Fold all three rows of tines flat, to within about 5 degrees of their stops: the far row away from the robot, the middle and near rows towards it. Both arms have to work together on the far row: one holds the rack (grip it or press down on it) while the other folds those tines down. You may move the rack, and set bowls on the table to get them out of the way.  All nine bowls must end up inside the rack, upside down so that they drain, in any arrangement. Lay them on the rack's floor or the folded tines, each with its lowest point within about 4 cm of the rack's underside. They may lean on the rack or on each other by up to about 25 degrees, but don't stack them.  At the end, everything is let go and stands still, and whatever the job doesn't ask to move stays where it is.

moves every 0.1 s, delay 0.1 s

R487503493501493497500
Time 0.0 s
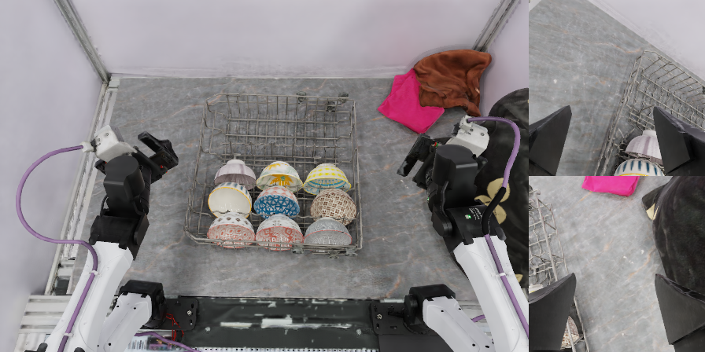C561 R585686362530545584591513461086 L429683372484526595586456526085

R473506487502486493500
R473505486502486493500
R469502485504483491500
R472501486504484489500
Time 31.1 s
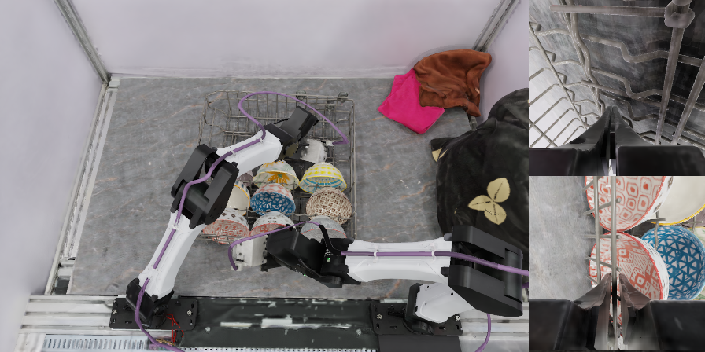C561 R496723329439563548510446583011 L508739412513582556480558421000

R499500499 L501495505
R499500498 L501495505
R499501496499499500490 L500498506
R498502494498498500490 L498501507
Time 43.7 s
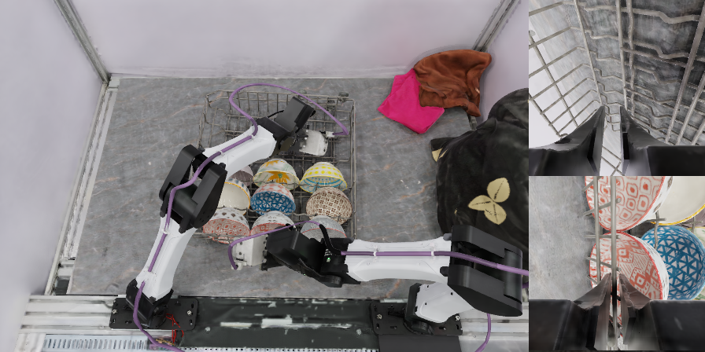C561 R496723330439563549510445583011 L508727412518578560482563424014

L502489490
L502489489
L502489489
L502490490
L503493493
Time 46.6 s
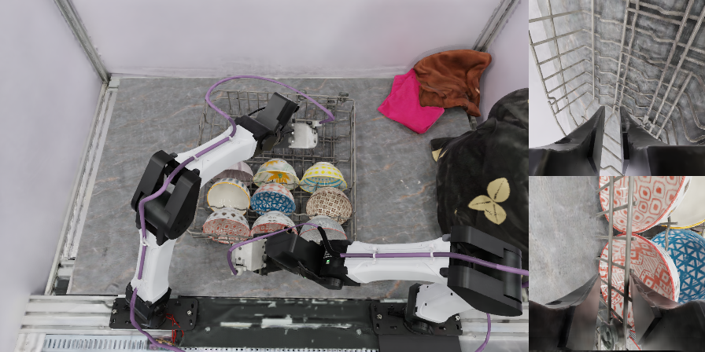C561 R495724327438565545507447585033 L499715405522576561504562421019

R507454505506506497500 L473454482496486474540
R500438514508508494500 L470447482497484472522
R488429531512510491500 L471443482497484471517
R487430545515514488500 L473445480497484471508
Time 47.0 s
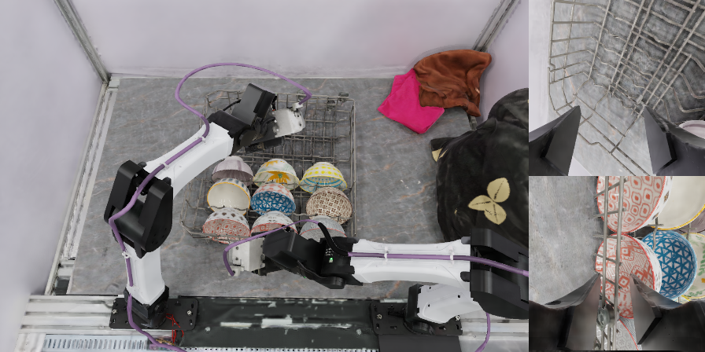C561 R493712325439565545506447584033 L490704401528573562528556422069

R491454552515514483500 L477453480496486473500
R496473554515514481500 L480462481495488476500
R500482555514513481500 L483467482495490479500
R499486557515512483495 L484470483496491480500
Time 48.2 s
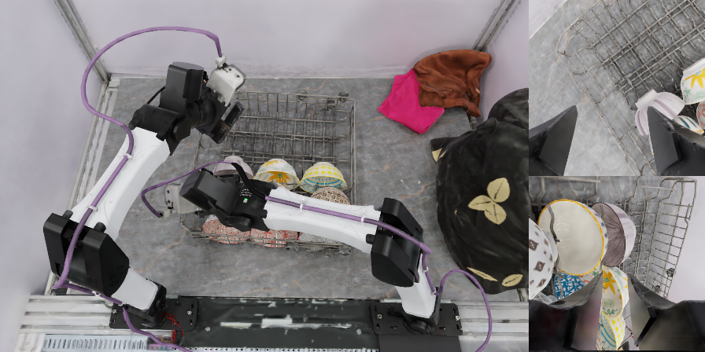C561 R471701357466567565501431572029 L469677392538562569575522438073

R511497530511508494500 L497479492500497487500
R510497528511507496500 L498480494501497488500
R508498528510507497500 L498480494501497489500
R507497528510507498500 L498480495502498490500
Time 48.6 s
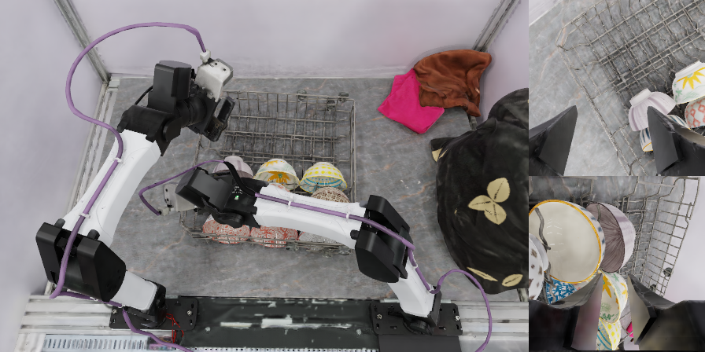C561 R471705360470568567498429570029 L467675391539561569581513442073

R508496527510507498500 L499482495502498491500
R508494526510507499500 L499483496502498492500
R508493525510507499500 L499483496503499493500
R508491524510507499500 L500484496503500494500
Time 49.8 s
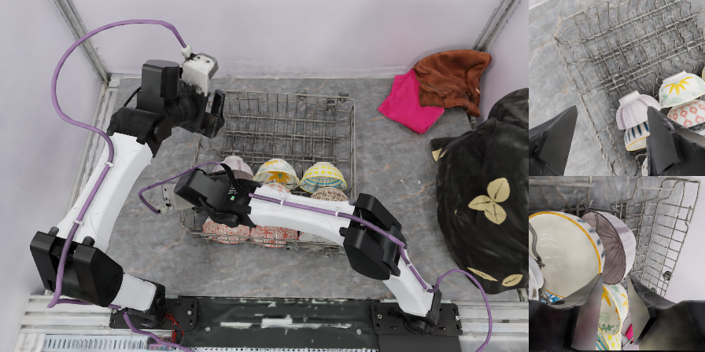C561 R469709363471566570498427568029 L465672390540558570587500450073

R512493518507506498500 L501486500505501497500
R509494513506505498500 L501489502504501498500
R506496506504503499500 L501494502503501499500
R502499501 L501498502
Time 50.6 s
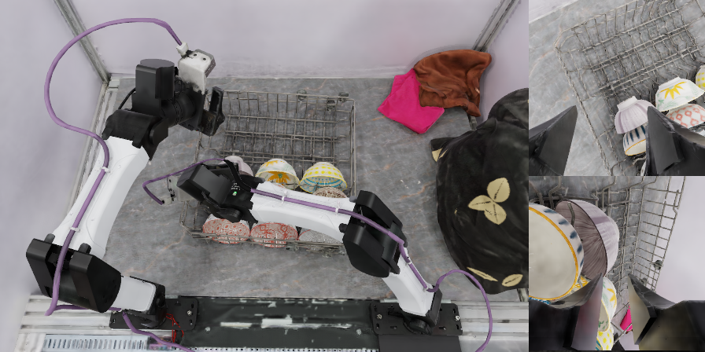C561 R473707369477561576500422563029 L466668389543553573586499449073

R499500498
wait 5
R501501498501498500500
R503503496502497500500
R503503498502497500500
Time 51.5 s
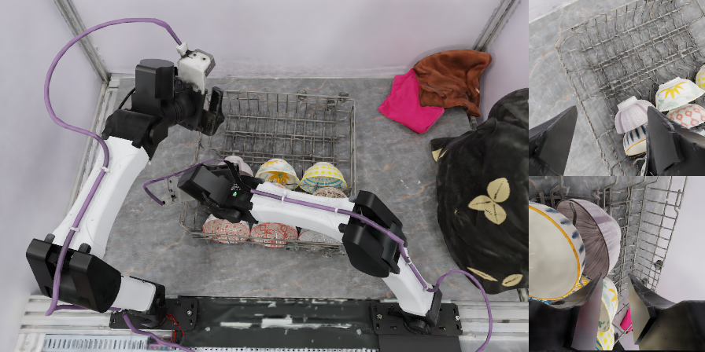C561 R474709369478562575499422563029 L465668389543553573586499449073

R500495502503498502500
R494489510503500505500
R493494515502501504500
R492500520501502503500
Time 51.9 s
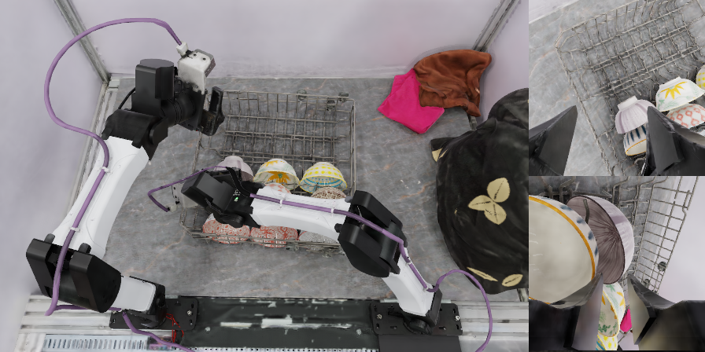C561 R474713368478562576497422563028 L465668389543553573586499449073

R490505524501503502500
R490506523501503502500
R491504517
R493497510503501502472
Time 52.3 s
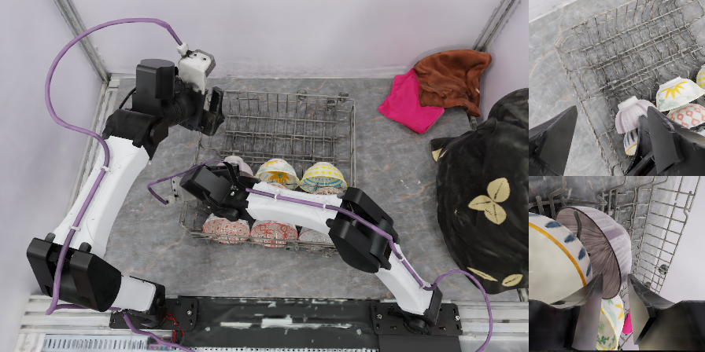C561 R473716374480561576498422562028 L465669390543554572586499449073

R493495506505500502472
R494496504512499502482
R496501501518499500492
R499500502524499500492
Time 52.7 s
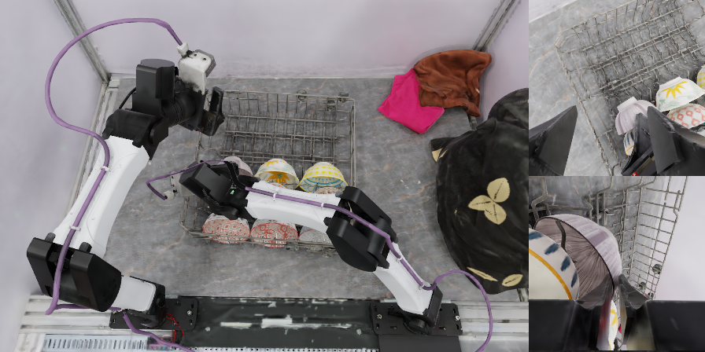C561 R472714376480555581501417556009 L465669390543554572586499449073

R499498502526499501493
R499493506526499501494
R498488508524499501495
R498480512519500501495
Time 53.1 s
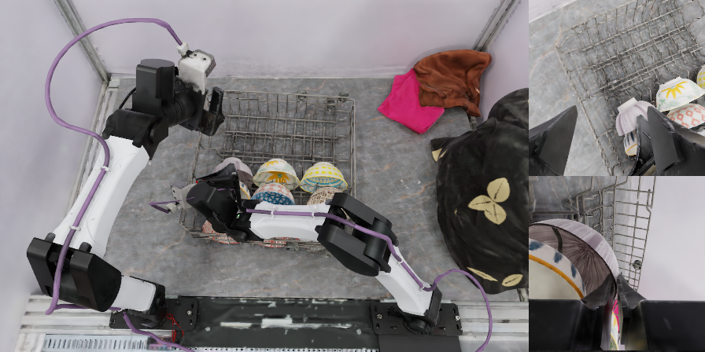C561 R472715376479534592499406534006 L465669390543554572586499449073

R498473515515501501496
R500461516511502503496
R502451517508502504496
R503440515507503505496 L501500499499499499500
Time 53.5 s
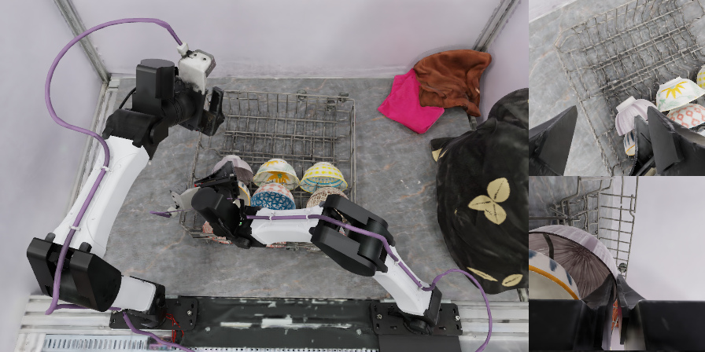C561 R471713378477525594495403525005 L465669390543554572586499449073

R501426512506503506496 L502500499
R501427510506503507497 L502500499
R502427508506503508497 L502500499
R509424502508500509497 L508500496494499496500
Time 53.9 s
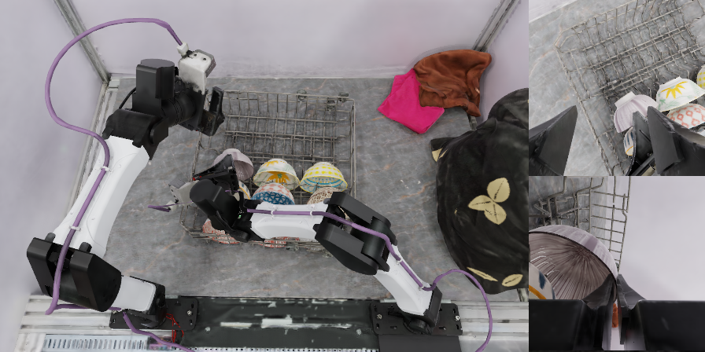C561 R471708380477526594492403524005 L465669390543554572586499449073

R514422498509498508497 L515500494490499494500
R513430498509498507497 L514499494490499494500
R512438498508498508497 L513496494492499494500
R516446494510493508497 L517494491491500493500
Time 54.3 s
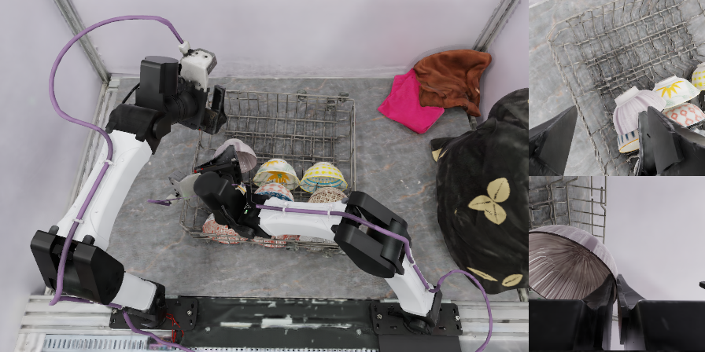C561 R474695379476522595493402521005 L467671390543558569587494451073

R526453487512488506497 L522493489489500491500
R530454484514486505497 L525492490488500490500
R529441484517484509497 L526495487486500490500
R529436484518484511496 L525496486485499489500
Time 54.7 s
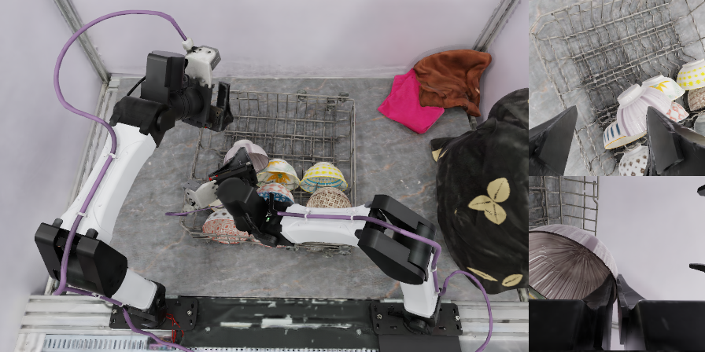C561 R482692374467518593488402515005 L471670389545561565587485454073

R527441484518483510496 L524495486485499490500
R528444482518482509496 L525495485484499489500
R529446480519481509496 L526495485484500489500
R525449479518481510496 L525495485485500489500
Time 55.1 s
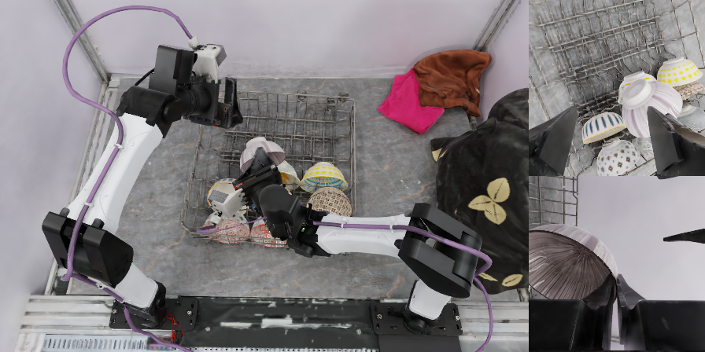C561 R493685369454509588487401504005 L476670387549565558587472458073

R527452477519481510496 L526496484484500489500
R527454475520480510496 L526495483484500489500
R526456474520480510497 L525494484485500490500
R528454473520479510496 L526494484484500489500
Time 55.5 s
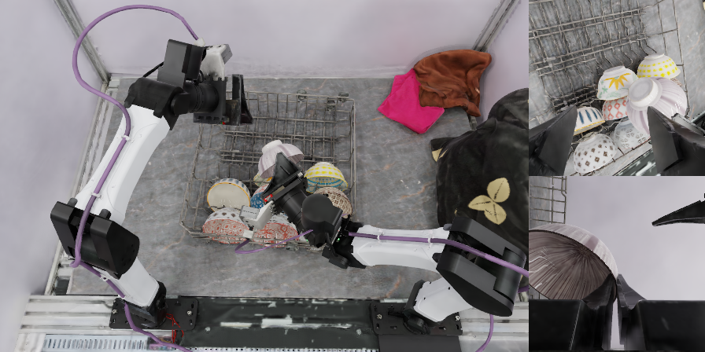C561 R504683364442502581487401493005 L482671385554568550584460464073

R528451471521478511497 L526494484483499489500
R525453471521479511496 L525494484484500489500
R519455473520481510496 L528494483482499488500
R512459475518482509497 L530494481481500487500
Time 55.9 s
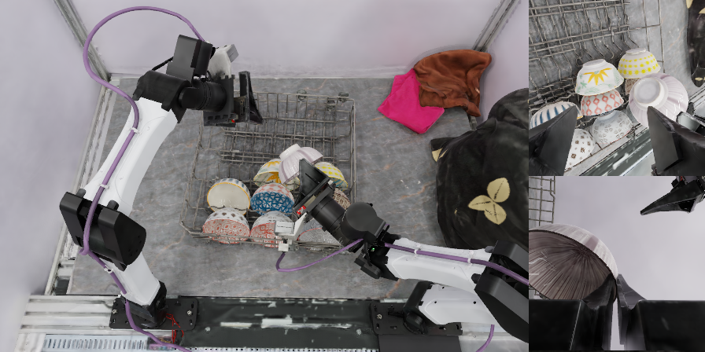C561 R515680358431494572491402482005 L487672384558570541581449472073

R504463480515486508496 L534492481479499486500
R501465484513490508497 L535492480478499486500
R497466487512492508497 L534492480478499486500
R498467490511494508497 L530491481480500487500
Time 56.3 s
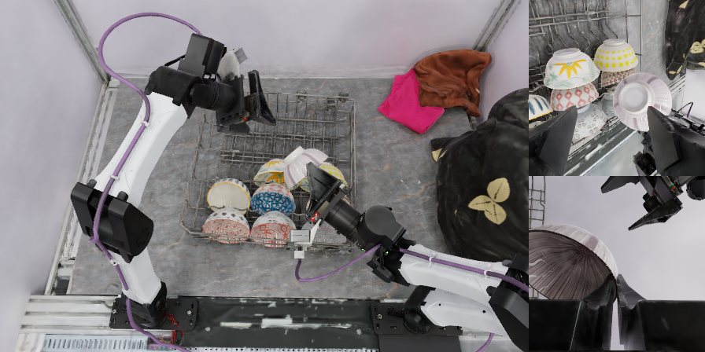C561 R517678355424489564494403477005 L495672381565570531576437484073

R499468492510496508497 L526491482482500488500
R501468493510497508497 L519490485487500491500
R502470494509498508497 L517489486489500492500
R502473496508499507497 L516489487491501493500
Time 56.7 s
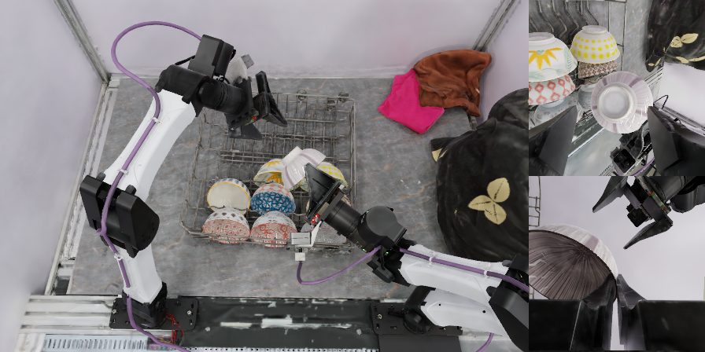C561 R516676354422486561496404474005 L500673379570568522571429495073

R502479497506499505497 L516490488491501493500
R501487499503500503497 L517491489491502493500
R501493501 L516492489491501493500
R500496501 L515491490493502493500
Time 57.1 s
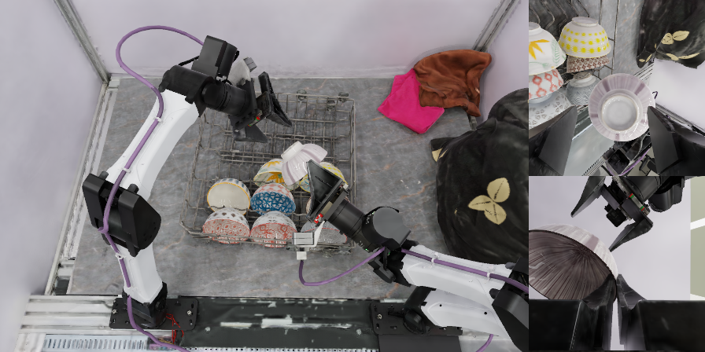C561 R517671353422479559501405468005 L503673377572567518568426502073

R499498502 L514490490494502494500
R499498502 L512491492496502495500
R499498502 L510493493497502496500
R499499502 L508493494498502496500
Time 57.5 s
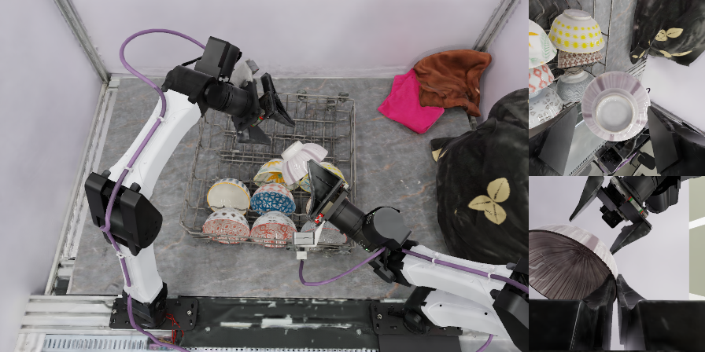C561 R517670353422479559501405468005 L505672376574566515566425506073

L508492495499502497500
R499502501 L507493495499502497500
R499503501 L507493494499502497500
R499503501 L506493495500502497500
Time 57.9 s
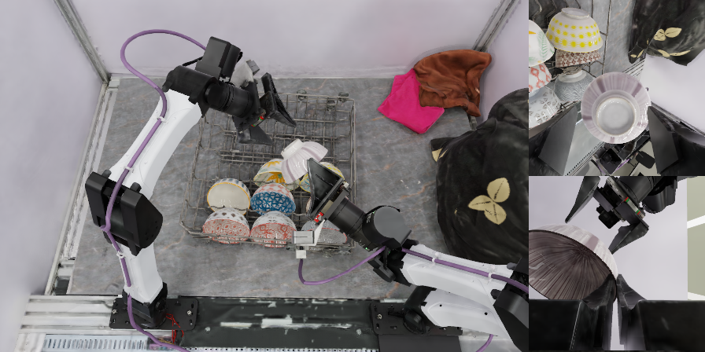C561 R517669353422478559502406467005 L505672376574565514565424507073

R499503500 L505494497
R500502500 L502495499
L501496500
L500497500
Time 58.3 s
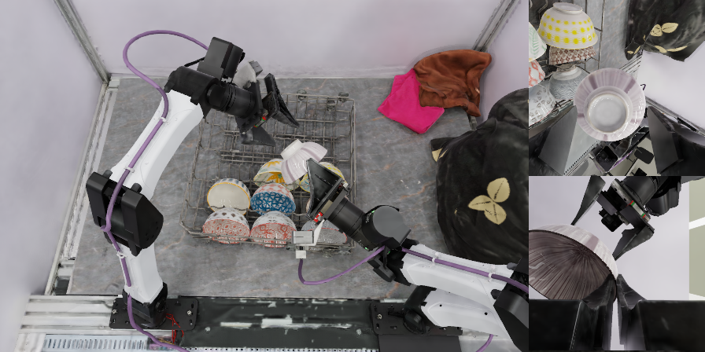C561 R517670353422479559501405468005 L507671375576564513563423506073

L499498500
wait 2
L502505492496500501500
L504510487492500502500
L504512485491499502500
L504514484491500502500
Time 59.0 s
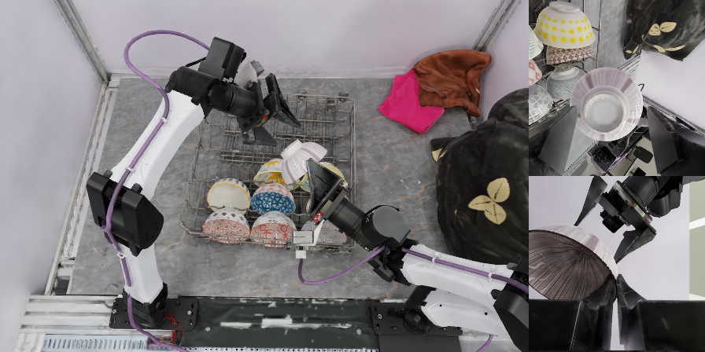C561 R517670353422479559501405468005 L508671374576563512563423507073

L502516485491500503500
L503513486494501502500
L504511486495502502500
L504512486495502502500
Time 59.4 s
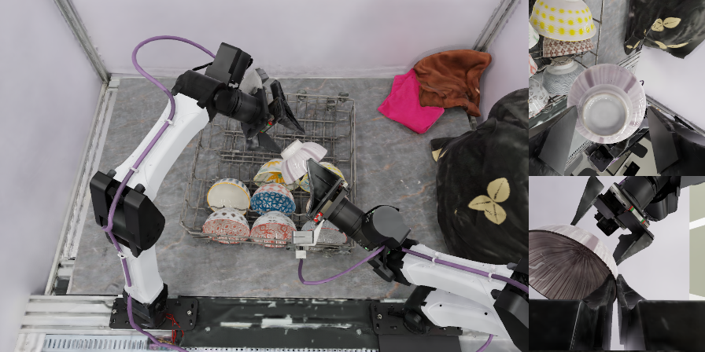C561 R517670353422479559501405468005 L510674371576565508564424510073

L503509489496502502500
L502510490496502502500
L501511490496502502500
L500511492496501502500
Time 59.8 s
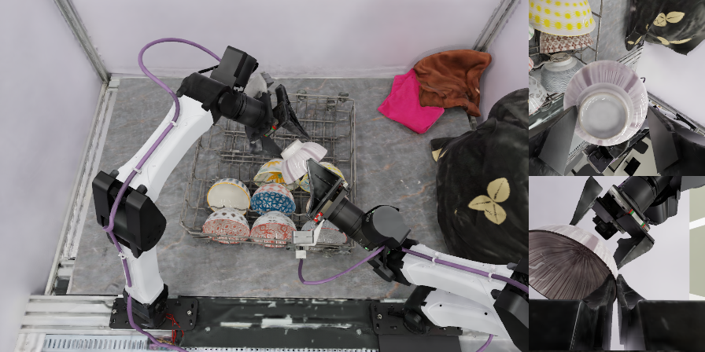C561 R517670353422479559501405468005 L512674369576565506565424510073

L499511493496501502500
L498510494496500502487
L498510494496500502487
L498510494496500502490
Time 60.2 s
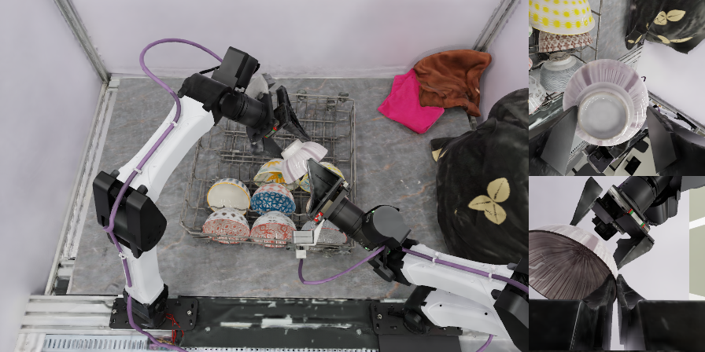C561 R517670353422479559501405468005 L512675368576565505565424510066

R498503499 L498509494496501502500
R498502499 L498508494496501502500
L498506494497501502500
L498506494496500502489
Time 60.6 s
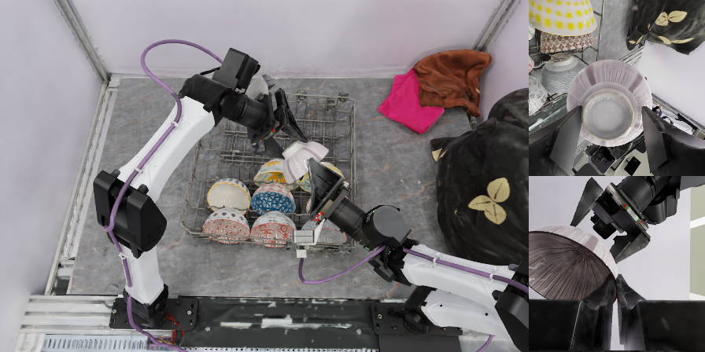C561 R517670353423479560501405468005 L512676368575566505565425510061

L498505494497500501488
L499503494497501501491
L500501494
R500498500 L501499493
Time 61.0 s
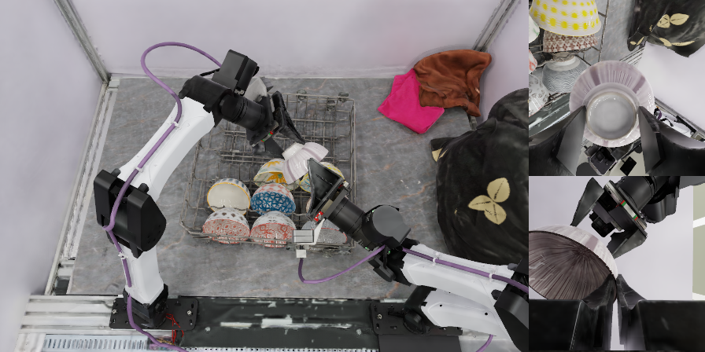C561 R517671353423480560501405470005 L512677369575566505565425513054

R500498500 L501499494
R500498500 L501499494500502500460
R501498500 L501498495
R500498499 L500498495500502500460
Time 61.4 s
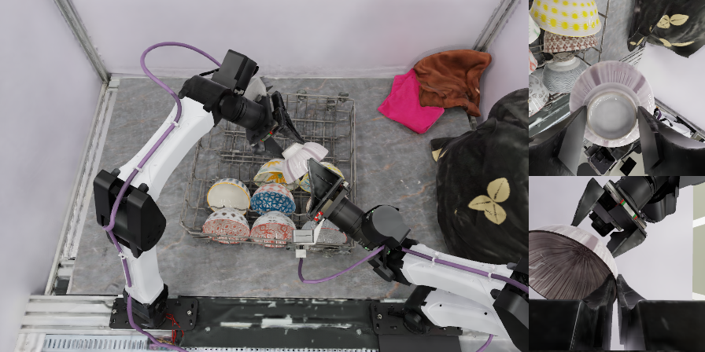C561 R517671354423480560501405469005 L511677369575566505565425513052

R500498499 L500497496500502500460
R500498499 L499497496500502500460
R501498499 L499497496
R501498499 L499497496
R500498499 L499497496
R500498499 L499497496
R501498500 L499497496
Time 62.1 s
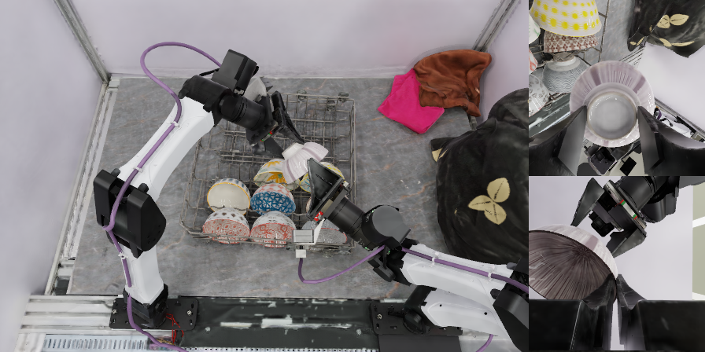C561 R517671353423480560501405469005 L511677369575566505565425513052

L499498497
L500499497
L500500497
L500500498
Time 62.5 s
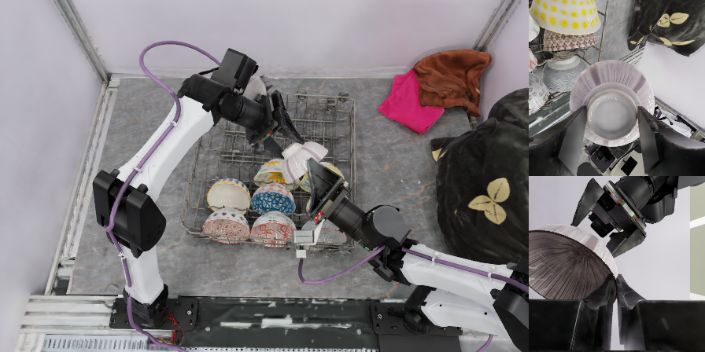C561 R517670353422479559501405468005 L511676369575566505566426512052

L500500498
L500500498
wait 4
L501501498
hold
R500501500500500500525
R500501500500500500525
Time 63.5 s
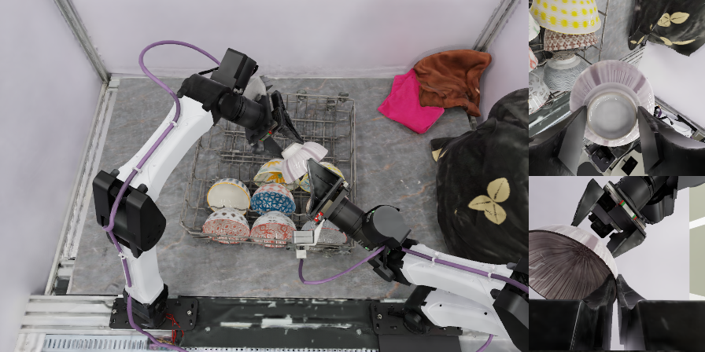C561 R517670353422479559501405468006 L511676368574567505566426512052

R500501500500500500521
R499507502497500499500 L501498511503498498490
R499508502496500499500 L500498514503496498490
R499508502497500499500 L500498514503496499490
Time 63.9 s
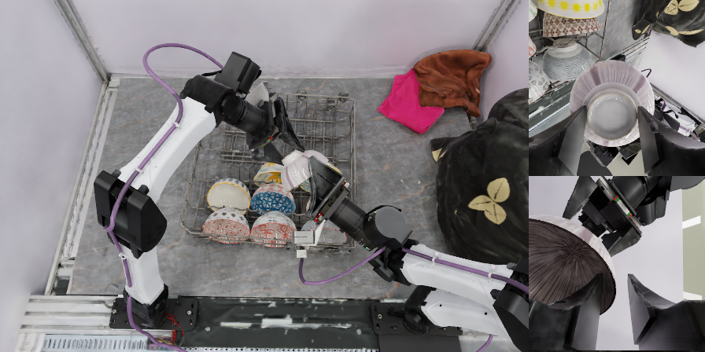C561 R517668352422476558503406465029 L511677364574568499567427512052

R499508502497500499500 L500498514503497498490
R500508501497500499500 L501498512503497499490
R500508501497500499500 L501498512503497499490
R509512494497500498500 L497498513502497499490
R519514487496500498500 L493498513
R521520484493503498500 L485499520504498503490
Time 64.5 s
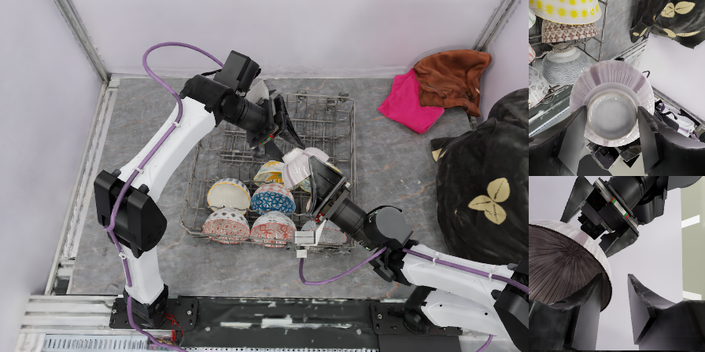C561 R518668352422475558503407465029 L511677366574567501566426511052

R519524486489505497500 L479499526506500506490
R503528500482510496500 L474504534512501513490
R489540510475513493500 L471511535516502518490
R480547519470516492500 L470517532517503523490
